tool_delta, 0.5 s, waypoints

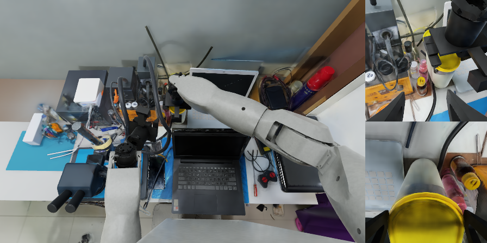R -13 752 435, -1 99 10, -100 -1 2, 82. L -112 647 323, 26 46 85, 96 0 -29, 47. Base. Head 0 64. Camera 919, 2 90 43, 100 -2 0

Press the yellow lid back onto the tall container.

R497494500502503501487 L500500500500500500501 B500500500 E500500
